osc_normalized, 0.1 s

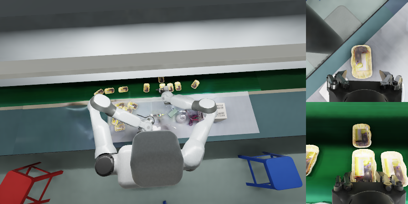R 632 -157 18, 57 4 -82, 6 -100 0, 58. L 199 47 66, -11 11 -99, 69 72 1, 82. Camera 53 -32 1374, 32 -1 -95, -6 -100 -1

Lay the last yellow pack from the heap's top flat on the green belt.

[0.000, -0.001, -0.010, 0.000, 0.000, 0.000, 0.10, -0.008, -0.001, -0.008, 0.011, 0.014, 0.018, -0.83]
